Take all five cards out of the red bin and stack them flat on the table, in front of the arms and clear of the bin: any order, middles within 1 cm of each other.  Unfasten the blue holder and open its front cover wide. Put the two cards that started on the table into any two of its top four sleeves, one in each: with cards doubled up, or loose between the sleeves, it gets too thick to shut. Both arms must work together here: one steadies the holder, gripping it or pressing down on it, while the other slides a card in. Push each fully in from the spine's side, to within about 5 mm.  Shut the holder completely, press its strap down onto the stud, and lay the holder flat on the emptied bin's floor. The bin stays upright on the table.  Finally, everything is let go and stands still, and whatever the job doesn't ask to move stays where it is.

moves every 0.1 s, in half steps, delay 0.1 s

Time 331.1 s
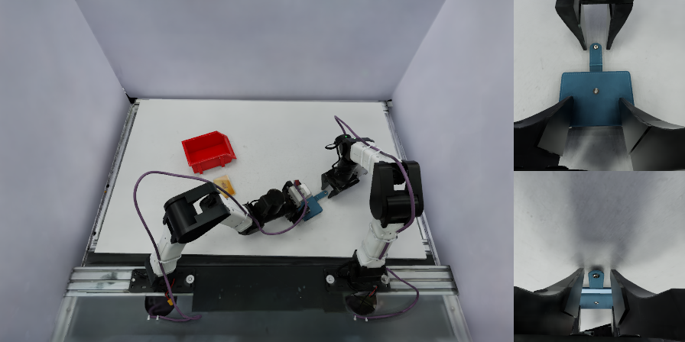C559 R568736368500600498551498414036 L545729356583532545547501412059

R491506498 L490526494495500509500
R493504499 L490526494495500509500
R494502500 L490526494494500510500
R494500500 L490526494494500510500
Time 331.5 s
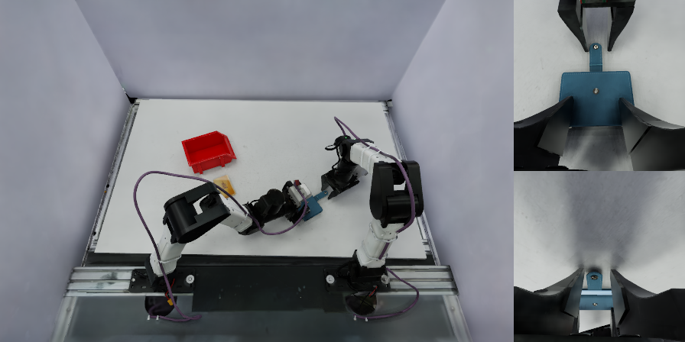C559 R568737368500600497551498414036 L545729356583532545547501412059

R494500500 L490528494494500510500
R494500500500502500490 L490526494495500509500
R494500500500502500490 L490526494495500509500
R493500499500502500487 L490528494494498510500
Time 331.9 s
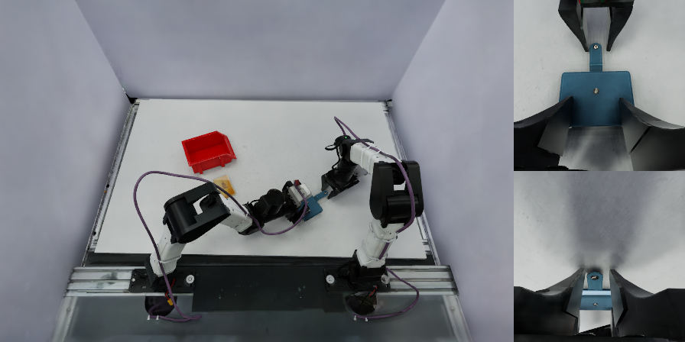C559 R568737368500600498551498414030 L545729356583532545547501412059

R493500499500502500494 L490528494494500510500
R493500499500502500492 L490526494494500510500
R496500499500500500495 L488528492494500510500
R497500497500500500495 L490528494494500510500
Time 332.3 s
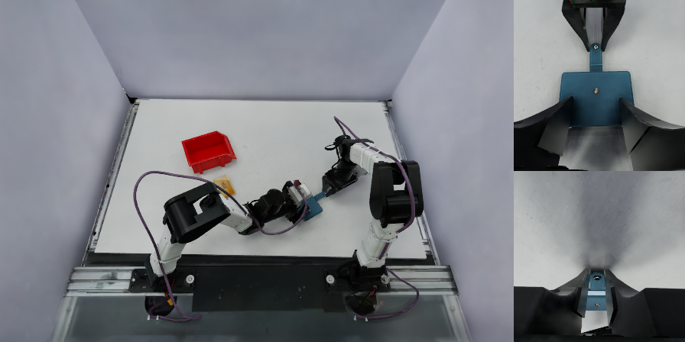C559 R568737369500600499550499413020 L545729356584532545547501412059

R497500497 L490526494494500510500
R497500497 L490526494494500510500
R497500497500500500506 L490526494494500510500
R497500497 L490526494495500509500
R497500497 L490526494495500509500
R497500497 L490526494495500509500
R497500497 L490528494494500510500
R497500497 L490528494494500510500
R497500497 L490526494494500510500
R497500497500500500508 L490528494494500510500
R497500497 L490526494494500510500
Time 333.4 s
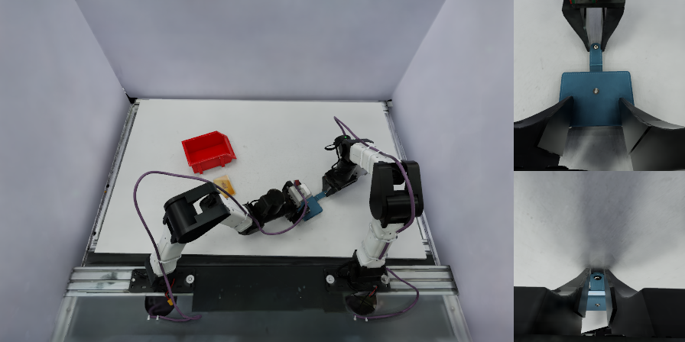C559 R568737369500600499550499413020 L545729356584532545547501412059

R495498496 L490526494495498509500
R495496496 L490526494495498509500
R494494495 L490526494494500510500
R494490495 L490526494494500510500
R492484494 L490528494494500510500
R489476491 L490526494495500509500
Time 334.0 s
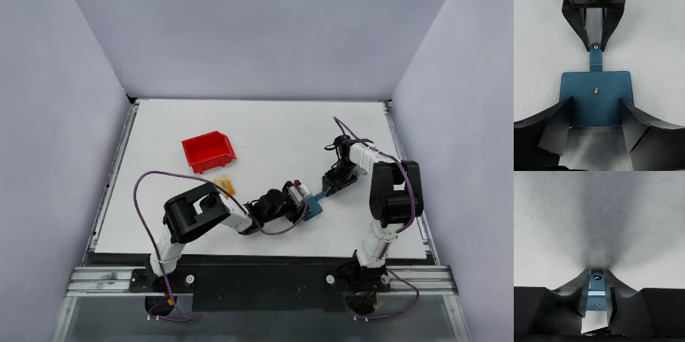C559 R568737369500600499550499413020 L545729356584532545547501412059

R485470490 L490526494495500509500
R482464487 L490526494494500510500
R479458485 L490526494494500510500
R476454482 L489528491494500510500
